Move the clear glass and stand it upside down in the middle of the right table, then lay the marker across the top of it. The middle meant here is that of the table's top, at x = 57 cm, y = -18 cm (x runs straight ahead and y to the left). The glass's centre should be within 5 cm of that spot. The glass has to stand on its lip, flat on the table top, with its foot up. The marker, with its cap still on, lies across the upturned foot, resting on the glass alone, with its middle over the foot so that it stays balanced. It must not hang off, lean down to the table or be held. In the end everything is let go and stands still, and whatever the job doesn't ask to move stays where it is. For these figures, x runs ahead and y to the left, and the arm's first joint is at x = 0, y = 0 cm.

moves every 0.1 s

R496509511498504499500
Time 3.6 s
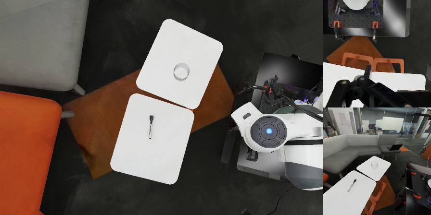C585 R573735245524597496480501402088e676665258

R491519521497509498500
R486527531495513497500
R487524527496511497500
R486525528495512497500
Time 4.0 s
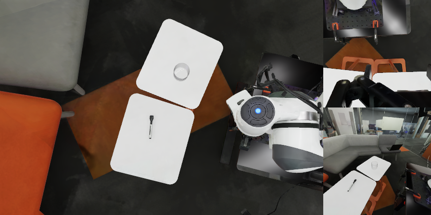C585 R571741253526596491471499404088e673664259

R485525527495513497500
R484528531494514497500
R487522524495512497500
R486523524494513497500
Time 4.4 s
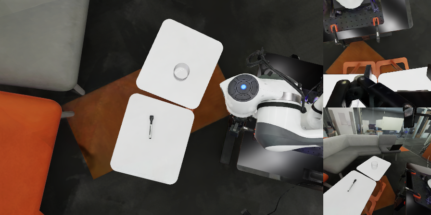C585 R568749262527595485460497408088e667663260

R484524524493513497500
R483528528493515497500
R486522522494513498500
R485524523494513498500
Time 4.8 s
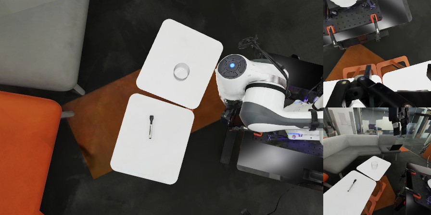C585 R564756270527593477449494414088e659662262

R484525524494514498500
R482527529493515497500
R485522523494513497500
R484523525494513497500
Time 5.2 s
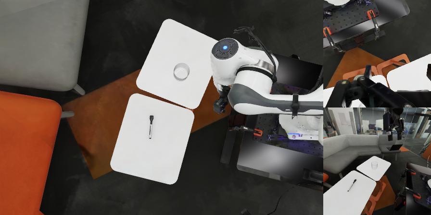C585 R561764278526591469439491421088e652661265

R480523526494513497500
R478525530493515497500
R480519525494512498500
R480521527494513497500
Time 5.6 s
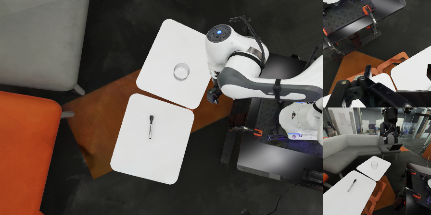C585 R558772285525589462430490430088e643662269

R478523528493513497500
R477526531493515497500
R480521526494512498500
R479523528494512498500
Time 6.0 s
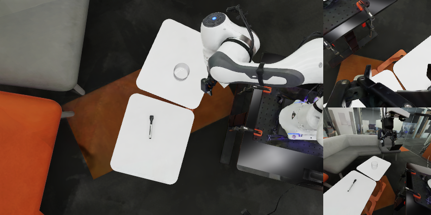C585 R555779293522587455421489439088e634664274

R478524529494512498500
R476527533493514498500
R480522527494511498500
R479524529494512498500
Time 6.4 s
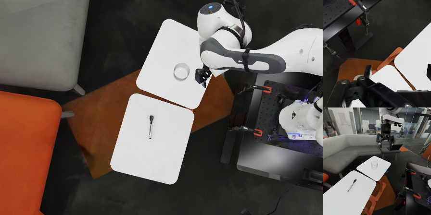C585 R551786301519584449414489450088e625667280

R478526530494512498500
R476529534493514498500
R480523528494511498500
R479525530494512498500
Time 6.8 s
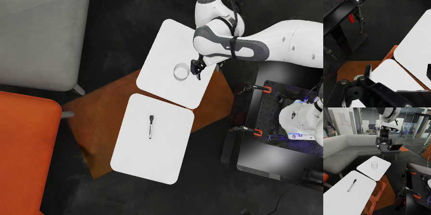C585 R547794309514581443409489461088e617672286

R478526530494513497500
R477528533493514497500
R481523527494512497500
R481524528493513497500
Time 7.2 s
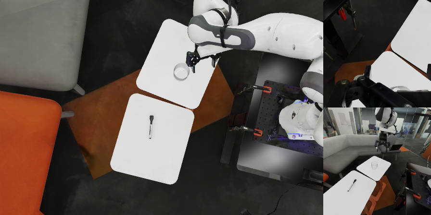C585 R543803316509578439405489472088e610679293

R480525528493514496500
R478527531492515496500
R482521525493512496500
R481523526492512496500
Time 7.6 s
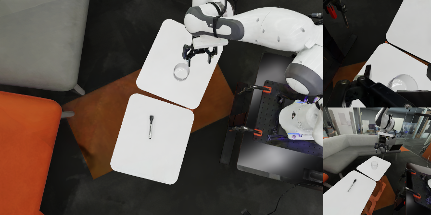C585 R539811324503576435402490484088e604687299

R480525527492513496500
R478528531492515496500
R482522525493512497500
R482525525492512497500
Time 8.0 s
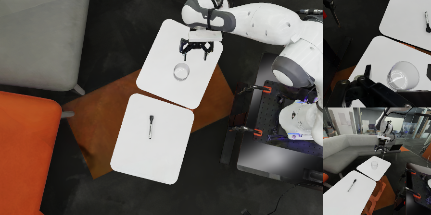C585 R536819331497573431400493496088e600696306

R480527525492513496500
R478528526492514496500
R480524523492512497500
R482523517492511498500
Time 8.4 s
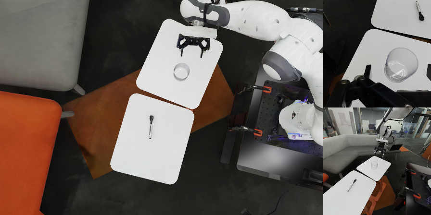C585 R532828337492570429400496508088e597705312

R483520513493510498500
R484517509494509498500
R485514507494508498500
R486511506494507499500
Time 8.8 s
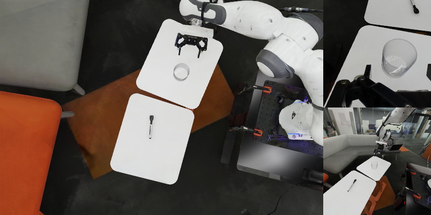C585 R530835339488568428401498515088e595712315

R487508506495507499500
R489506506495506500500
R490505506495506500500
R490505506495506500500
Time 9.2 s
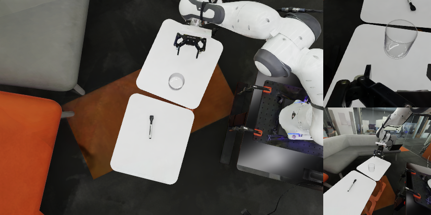C585 R529838340486567427402499518088e595715316

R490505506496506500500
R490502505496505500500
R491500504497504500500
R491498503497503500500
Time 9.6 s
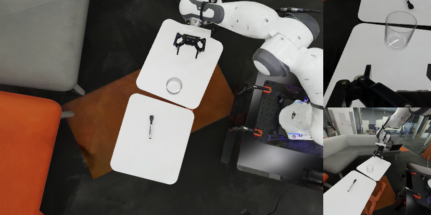C585 R528840341485566427402500520088e595717317

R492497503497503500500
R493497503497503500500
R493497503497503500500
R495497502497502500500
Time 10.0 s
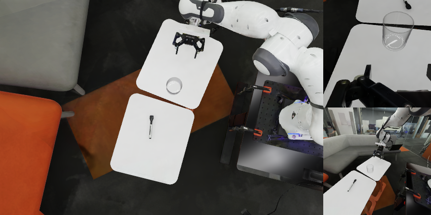C585 R527840341483565426402500522088e595718318

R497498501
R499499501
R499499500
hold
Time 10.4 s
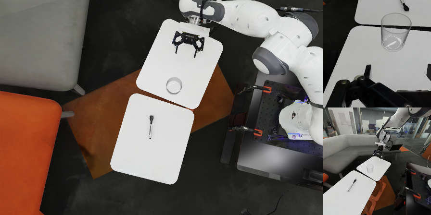C585 R526839342483564425403500523088e595719319

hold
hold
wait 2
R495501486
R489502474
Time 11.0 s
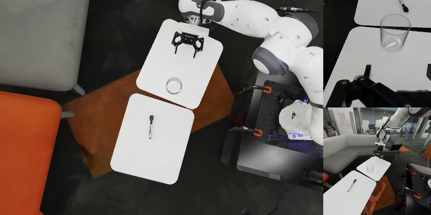C585 R526839341483564425403500523088e595720319

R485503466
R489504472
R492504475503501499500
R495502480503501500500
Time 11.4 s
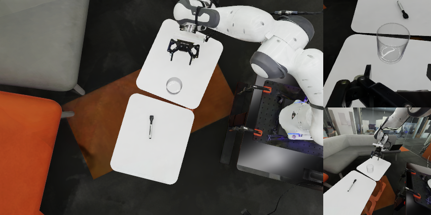C585 R521840333484562423402501522088e593720316

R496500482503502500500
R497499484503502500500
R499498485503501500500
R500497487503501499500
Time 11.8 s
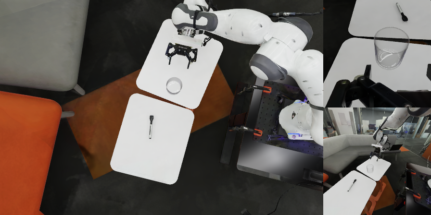C585 R518841328483562423402500522088e592719315

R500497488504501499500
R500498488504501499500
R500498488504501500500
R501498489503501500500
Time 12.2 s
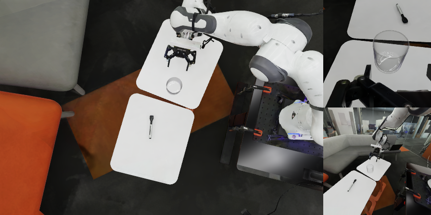C585 R517841325483562423402501522088e591718313

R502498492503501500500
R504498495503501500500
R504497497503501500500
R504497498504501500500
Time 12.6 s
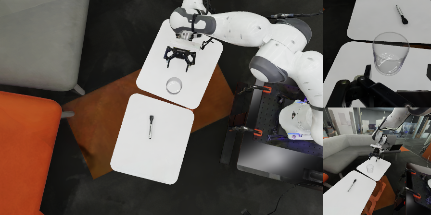C585 R516841324483562423402500522088e591718313

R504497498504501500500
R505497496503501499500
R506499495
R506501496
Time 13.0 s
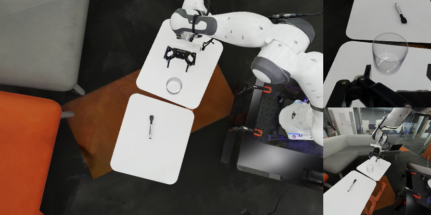C585 R517840324482564425403500523088e591715312

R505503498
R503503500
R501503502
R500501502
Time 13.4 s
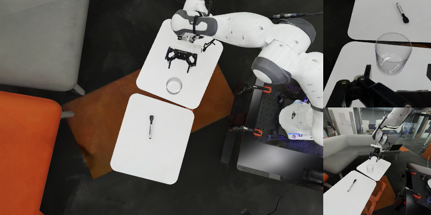C585 R518840323483564425403501523088e591714311

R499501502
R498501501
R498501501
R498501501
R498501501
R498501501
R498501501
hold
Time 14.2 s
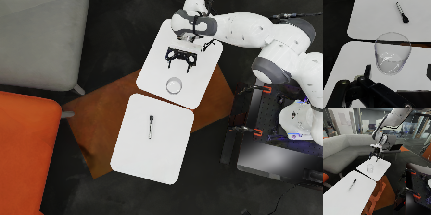C585 R518840323483565426403501523088e591714311

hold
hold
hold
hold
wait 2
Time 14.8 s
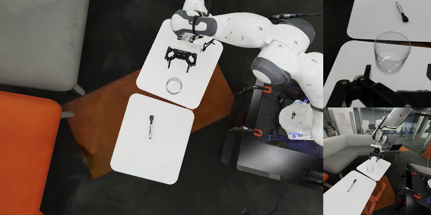C585 R517841324483565426403500523088e591714311

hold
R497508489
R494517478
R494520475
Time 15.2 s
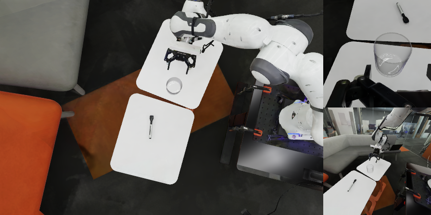C585 R517843321483564425403501523088e590716311

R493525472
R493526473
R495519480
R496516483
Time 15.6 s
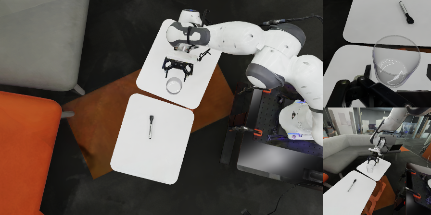C585 R515850313484563424402501522088e587719309

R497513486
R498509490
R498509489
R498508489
